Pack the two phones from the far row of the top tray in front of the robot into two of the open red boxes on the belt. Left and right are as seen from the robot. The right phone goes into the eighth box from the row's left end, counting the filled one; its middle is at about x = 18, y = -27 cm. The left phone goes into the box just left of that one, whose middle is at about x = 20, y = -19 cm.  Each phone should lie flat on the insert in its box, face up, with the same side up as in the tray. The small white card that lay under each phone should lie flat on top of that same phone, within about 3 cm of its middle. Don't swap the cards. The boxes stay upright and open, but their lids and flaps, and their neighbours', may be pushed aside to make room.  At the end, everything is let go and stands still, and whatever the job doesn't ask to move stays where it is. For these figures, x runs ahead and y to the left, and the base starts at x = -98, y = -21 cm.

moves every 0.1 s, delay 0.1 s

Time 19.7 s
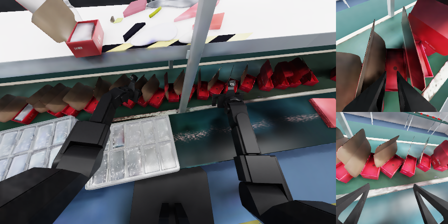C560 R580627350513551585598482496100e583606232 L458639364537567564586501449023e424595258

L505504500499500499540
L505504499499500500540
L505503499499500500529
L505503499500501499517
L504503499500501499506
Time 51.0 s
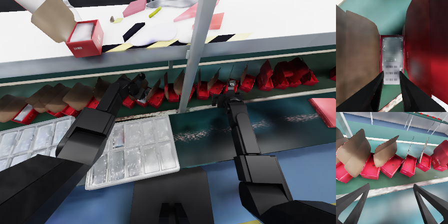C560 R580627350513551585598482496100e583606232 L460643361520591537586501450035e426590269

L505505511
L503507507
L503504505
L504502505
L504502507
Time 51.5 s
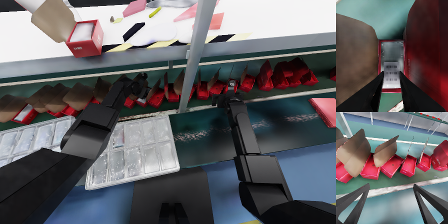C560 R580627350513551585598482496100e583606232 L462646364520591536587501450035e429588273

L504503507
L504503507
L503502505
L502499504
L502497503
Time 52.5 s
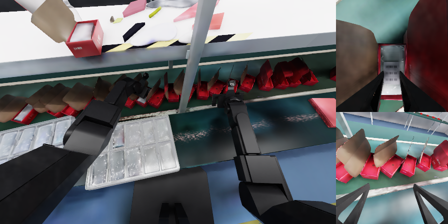C560 R580627350513551585598482496100e583606232 L463648366520591537587501450035e430587276

hold
L501501500
L500503500
L500505500
L499506500
L499503500499500500514
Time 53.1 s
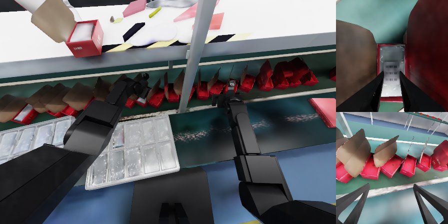C560 R580627350513551585598482496100e583606232 L464649367521590537586501450035e431587276

L499502499499500500510
L499501499500500500505
L500502499
L499502499
L499502499
L499502499
L499502499
L499502499
L499502499
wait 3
L499496499
L499490499
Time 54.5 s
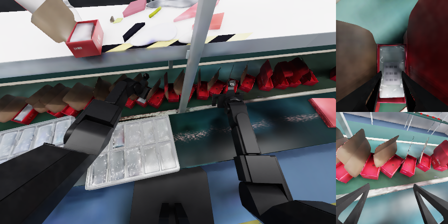C560 R580627350513551585598482496100e583606232 L464649367521590537586501449045e431587276

L497477497
L496467495
L487473486504500498500
L476482478504499499500
L472489470
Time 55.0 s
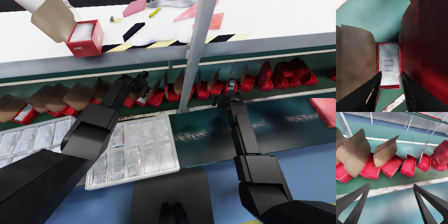C560 R580627350513551585598482496100e583606232 L463642362521591535586500448045e428589271

L483491481
L486487484503499499500
L483485479502498499500
L475483473504498500500
L480492478
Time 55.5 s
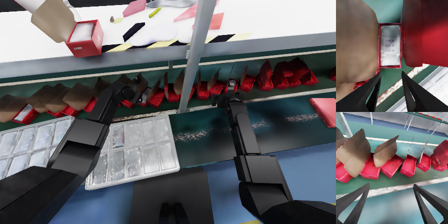C560 R580627350513551585598482496100e583606232 L455640349521591536587500450045e421594258

L484491478502495500500
L485487475502490499500
L483484472504490499500
L482490465502488500514
L481489467502485500514
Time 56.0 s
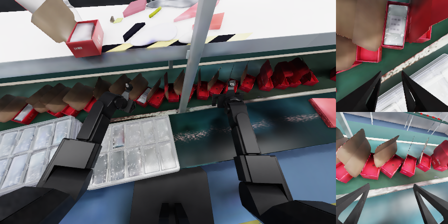C560 R580627350513551585598482496100e583606232 L447640335515591538593499463048e417598241

L488486478504489500508
L490486477503489500500
L490487473503486499500
L495489475503490499500
L494491473502489499500
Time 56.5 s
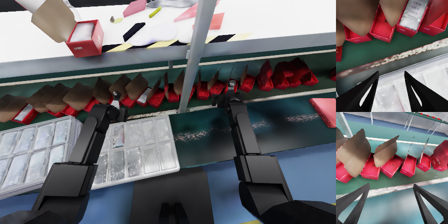C560 R580627350513551585598482496100e583606232 L439639320504591541599501487058e419601225

L489488473503485499500
L492488477503489499500e503500473
L493492473501489499500e502498472
L490488474502488500500
L492488476502490500500
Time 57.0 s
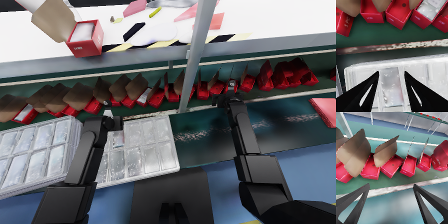C560 R580627350513551585598482496100e583606232 L433638308495591541599501511058e422602211

L497495479502492499500
L499497486503494499500
L500499486502495499500
L500497490502496500500
L502497495
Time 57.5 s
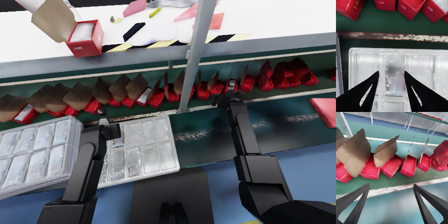C560 R580627350513551585598482496100e583606232 L431639298490591539597501522058e426602202

L504498498
L504500498
L504502496
L503503496e499499496
L504504495e499499496
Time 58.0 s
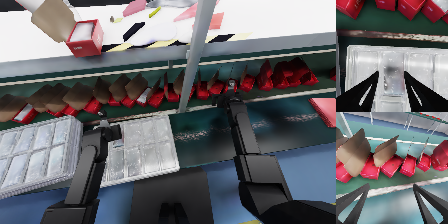C560 R580627350513551585598482496100e583606232 L432640297489590542597501524058e428602200

L503503496
L500501497
L499500498
L499500498
L499499498
L499499498
hold
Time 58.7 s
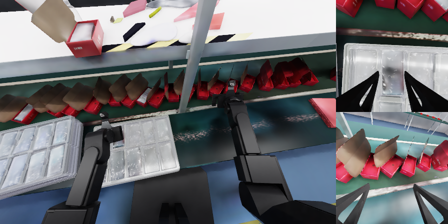C560 R580627350513551585598482496100e583606232 L434641297489590542597500524058e428602199

hold
L499498500
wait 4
L503501501500499500500
L505503501
L505502502
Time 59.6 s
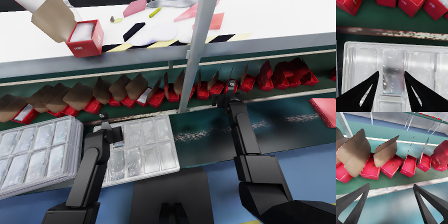C560 R580627350513551585598482496100e583606232 L433642296489590541597501525058e428602199

L506505502
L505507502
L504508501
L503509500
L503510500
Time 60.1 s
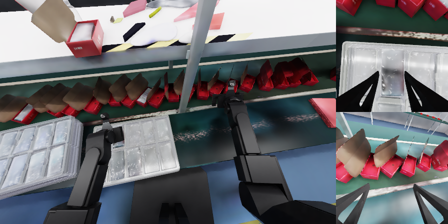C560 R580627350513551585598482496100e583606232 L434643296488590542597501525058e429602199

L504510500
L504510500
L505511500
L504509500
L504510500499499499494
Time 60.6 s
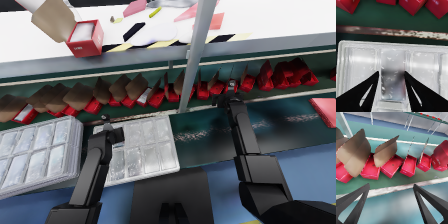C560 R580627350513551585598482496100e583606232 L433645296488590542597501525058e429602199

L504511500499499499494
L504511500
L503511501
L504511501
L504511500
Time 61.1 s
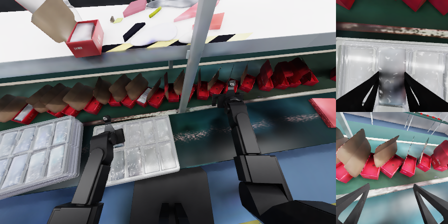C560 R580627350513551585598482496100e583606232 L433648296487590542597502526052e430602199

L504513499
L500500500500500500500
L500500500
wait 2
L500500502501500500486
L500500502501500500486
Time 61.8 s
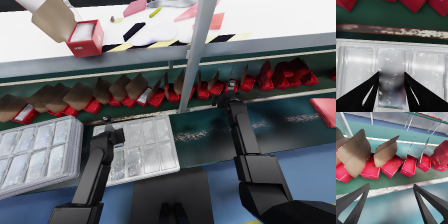C560 R580627350513551585598482496100e583606232 L433648297487589543597501525051e430602199

L501500501500500500489
L501500501500500500489
L500500501500500500489
L500488501
L500476500
L504466506502503500490
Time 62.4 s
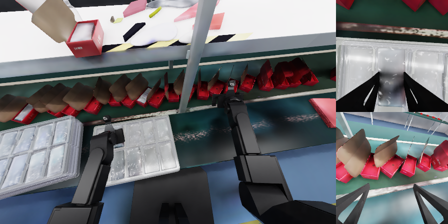C560 R580627350513551585598482496100e583606232 L434647296488591541597501526049e430602200

L507460512504505501490
L513472520503511502490
L522483530504516501490
L518491526503512501490
L517498522500512501490
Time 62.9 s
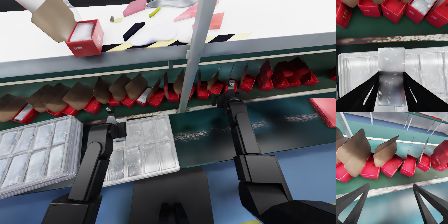C560 R580627350513551585598482496100e583606232 L443636304496589545600500510049e427603206

L520504522498515501490
L516502522500512501490
L515500523500512501490
L520503522499515501490
L516502522500512502490
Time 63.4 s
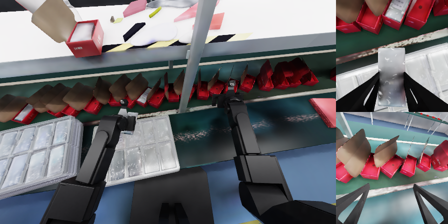C560 R580627350513551585598482496100e583606232 L454637313507590543599500484049e425603218

L516501523500512501490
L520503522499515501490e490494535
L514502521499512502490e490494532
L512501525500511502490
L517504525499511501490
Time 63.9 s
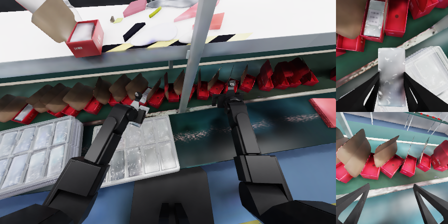C560 R580627350513551585598482496100e583606232 L464637322516590541593500464049e423602232

L518504527499511502490
L517503530500506501490
L518505532
L521506531499502499490
L515503520
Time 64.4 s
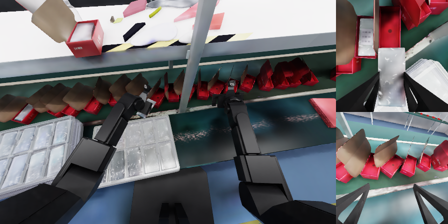C560 R580627350513551585598482496100e583606232 L472639336520590538589500454049e425600247

L500502517
L495503518
L495501516
L492498512
L490500507
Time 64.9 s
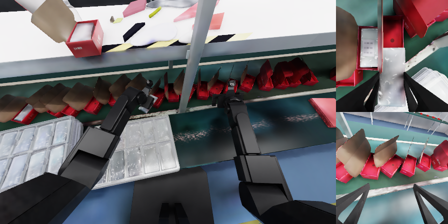C560 R580627350513551585598482496100e583606232 L473640344520590538588501452049e428598255

L486501507
L486498508
L485497509
L485497508
L485498508
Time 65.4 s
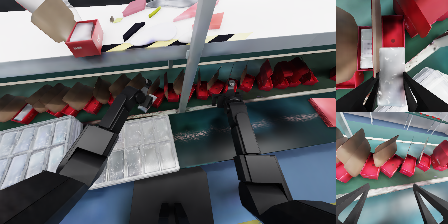C560 R580627350513551585598482496100e583606232 L471640345521590537587499451049e427597256

L484498508
L484498508
L486497507
L488497506
L492497504
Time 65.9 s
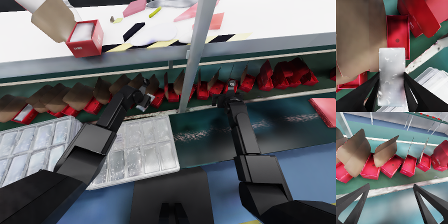C560 R580627350513551585598482496100e583606232 L468640346521591537587500451049e425596257

L492497504
L493497504
L493498504
L496499502
hold
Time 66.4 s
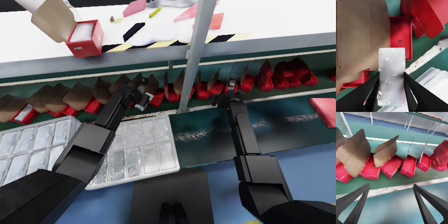C560 R580627350513551585598482496100e583606232 L466640347520590538588500452049e424596257

hold
hold
L508502508
L516504516
L526504523
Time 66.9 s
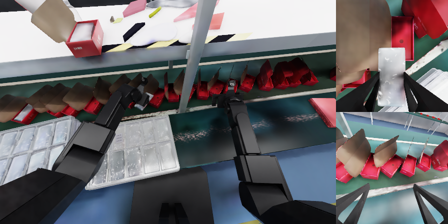C560 R580627350513551585598482496100e583606232 L465640349520590538588501453049e425595259

L538506524
L533507515
L526510511
L521512511
L523511510498501501490
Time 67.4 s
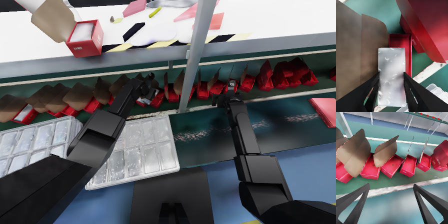C560 R580627350513551585598482496100e583606232 L474642360520590539589500454049e433592269

L523507509
L519505506
L516506503
L515507503
L517506502
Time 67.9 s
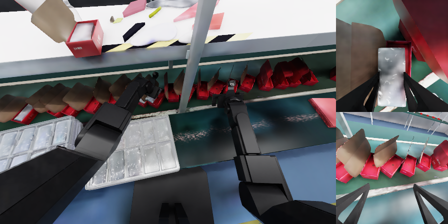C560 R580627350513551585598482496100e583606232 L479645364519591538589500454049e438590275

L517504503
L516504503
L515504503
L514503501
L513502499
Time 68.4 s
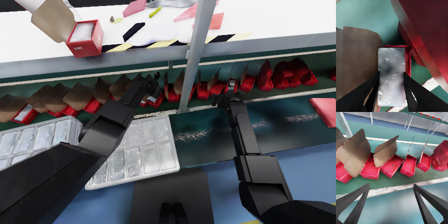C560 R580627350513551585598482496100e583606232 L481647367519591538589500454049e440588278

L512501498
L512500499
L512500499
L510499499
L504499500
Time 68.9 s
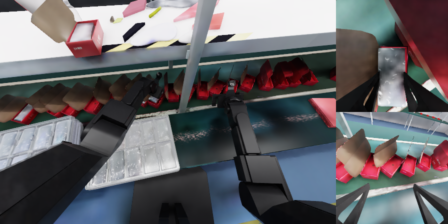C560 R580627350513551585598482496100e583606232 L484647366520591537588500453049e442588279

hold
hold
L500502500
L500505500
L500506499
L500508499
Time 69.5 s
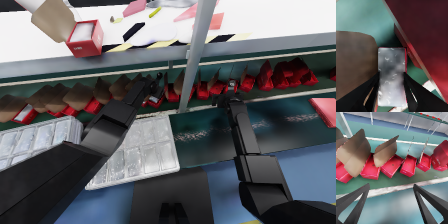C560 R580627350513551585598482496100e583606232 L484648367520590538588500453049e442588279

L502508499
L501506499
L501504498500500500514
L501502499
L501501499
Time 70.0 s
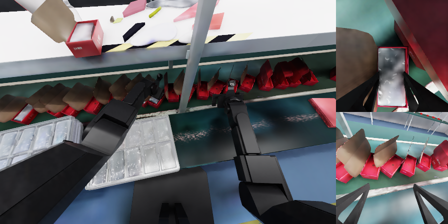C560 R580627350513551585598482496100e583606232 L484650367519590538588501453053e443588279

L501501498499500500496
L501502498
hold
hold
hold
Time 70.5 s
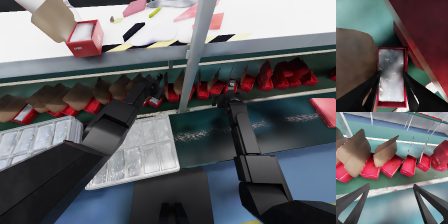C560 R580627350513551585598482496100e583606232 L484650367520590538588501453052e443588279

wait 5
L499496499
L500490500
L498477498
L497465497503500499500
L490472486504500498500
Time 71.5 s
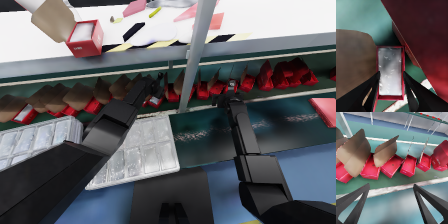C560 R580627350513551585598482496100e583606232 L486645365519592535588501452052e442589278

L476487474
L471496467
L481496479
L484489483503500500500
L482487478
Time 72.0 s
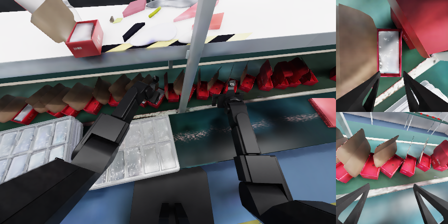C560 R579627350513551585598482496100e583606232 L479642353519592535588500452052e434595265

L474488472503498500500
L478498474
L481496476502497500500
L478491476502494500500
L472488473503493500500
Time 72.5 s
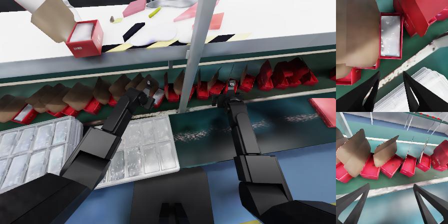C560 R580627350513551585598482496100e583606232 L472640342518591537590500456052e428599253

L478495478502495500500
L478495478501493501495
L474492477502489501495
L469491474503488501500
L478497479501493501500
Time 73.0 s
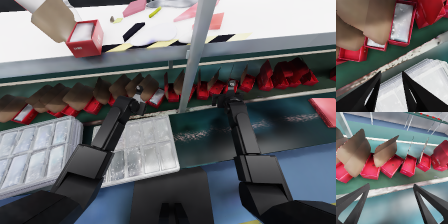C560 R580627350513551585598482496100e583606232 L462638330513591540596499471047e425602239

L478494481501493501500
L474491479502489501500
L468491474503487502500
L479497478500493501500
L480494481501493501500
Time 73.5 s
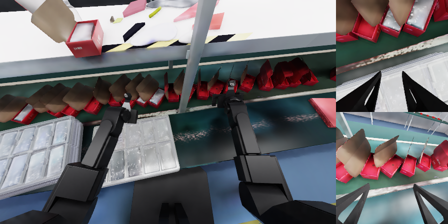C560 R580627350513551585598482496100e583606232 L452639318506591541599499488047e423603225

L473490481503489502500
L469491473502488502500e489494468
L481497477500493501500e488494478
L479493482501494502500
L475490481503490501500
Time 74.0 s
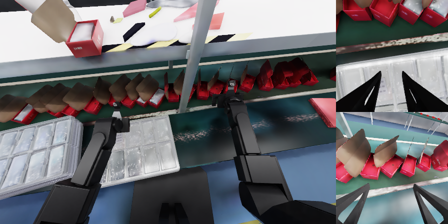C560 R579627350513551585598482496100e583606232 L443639308498592540600500505047e422602213

L472491476503489501500
L481497478500493501500
L488497485501495501500
L490497488502495501500
L490498486502495501500
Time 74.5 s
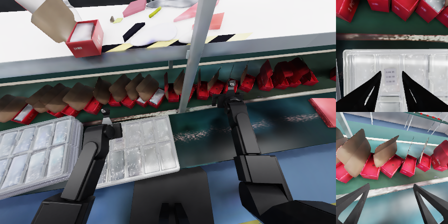C560 R580627350513551585598482496100e583606232 L434639299492591541598500520047e422600204

L494501485501496500500
L500501491
L503500497
L503501497
L503503495
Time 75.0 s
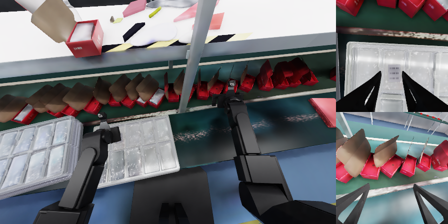C560 R580627350513551585598482496100e583606232 L433640296490590541597500524047e423600199

L503505494
L504505495
L503504495
L502504495
L500503496
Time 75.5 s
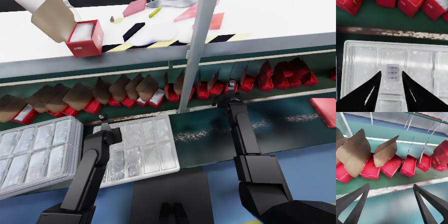C560 R580627350513551585598482496100e583606232 L434641295490590543597499525047e424600198

L500503496
L500502496
L500502496
L500502497
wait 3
L502502499
L504505498
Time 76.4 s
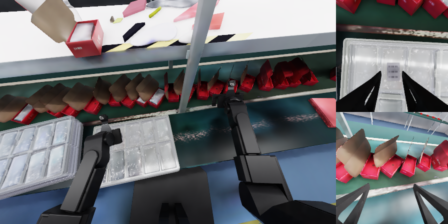C560 R580627350513551585598482496100e583606232 L434642294489590542597500525047e424600198

L505509497499500500500
L504510496
L502510498
L501511499
L501510499
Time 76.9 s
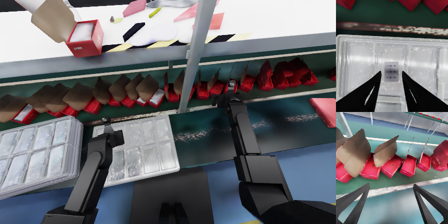C560 R580627350513551585598482496100e583606232 L435646293489590542597501525047e426600197

L501511499
L501511500
L501511499
L501508499
L500506498
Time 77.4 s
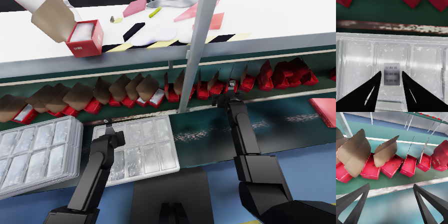C560 R579627350513551585598482496100e583606232 L435648294488589543597501525047e426600197

L500505498
L500505498
L500504498
L500504498
L500503498498499500495
L500503498498499500495
L500503499499500500495
L499503498499500500495
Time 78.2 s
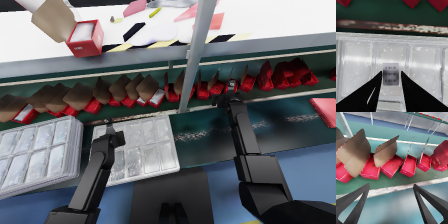C560 R580627350513551585598482496100e583606232 L436648294488590543597501525042e427601197

L499503498499500500495
L498503498498499500495
L497503497498499500495
L497503498499499500495
L497503498499499500495
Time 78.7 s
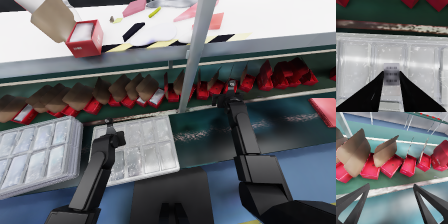C560 R580627350513551585598482496100e583606232 L436649294489590543597500524035e427601197

L497503498499499500495
L497503498499500500495
L497503497499500500508
L497503497
L497502497
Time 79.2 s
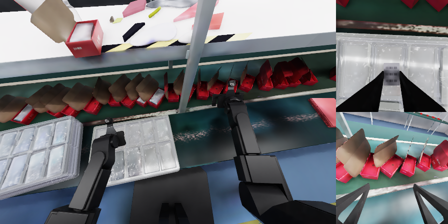C560 R580627350513551585598482496100e583606232 L436649294489590543597500524035e427601197

L497502497
L500500500
hold
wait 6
L500489500
L500477500
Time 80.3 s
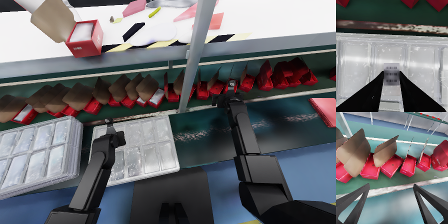C560 R580627350513551585598482496100e583606232 L436648293489590542597501524035e427601198

L504468509502504500500
L508462519505507500500
L513472529504511501500
L515481539505514501500
L513488537504513501500
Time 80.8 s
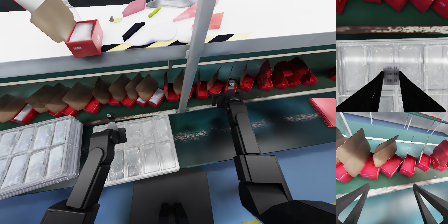C560 R580627350513551585598482496100e583606232 L442640297494591541599500514035e425601202

L512496530501512501500
L514500530499513501500
L513498530500512501500
L511496532501512501500
L513498531500513501500
